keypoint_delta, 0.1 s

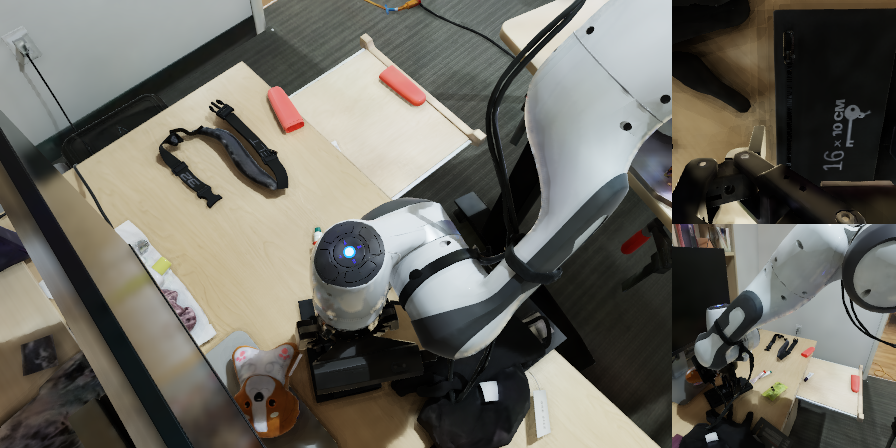R 13 814 205, 0 100 0, -98 0 -20, 88. Camera 832, 0 89 45, 100 0 0

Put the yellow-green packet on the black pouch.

R501489501499501500499501500
